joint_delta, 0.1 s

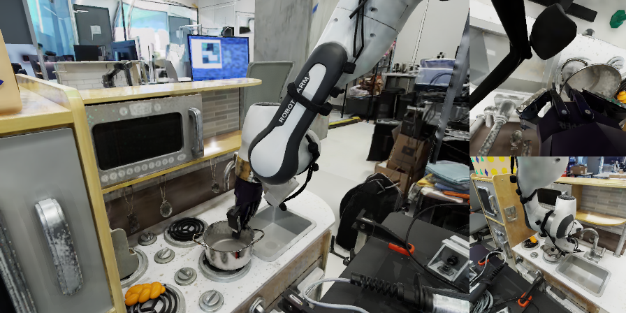R joints -23 57 16 -106 -25 167 -6, 625 -28 55, 12 11 -99, -27 96 7, 30. Camera 206 381 489, 68 -64 -35, -68 -73 0

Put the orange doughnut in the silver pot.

R497495505501507491497499
